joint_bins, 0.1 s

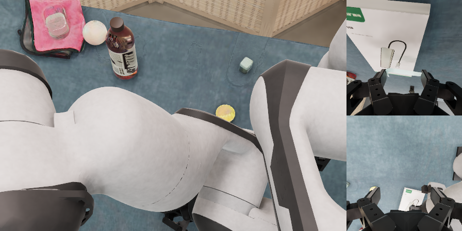R joints 0 -40 1 -153 1 111 45, 324 -243 302, -3 0 -100, -100 -1 3, 85. L joints -37 20 -28 -137 43 110 -42, 247 -17 60, 26 67 -70, -96 24 -13, 60. Camera 18 -69 1003, 40 7 -91, 18 -98 0

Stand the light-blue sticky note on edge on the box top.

128 128 128 128 128 128 128 255 128 128 128 128 128 128 128 150
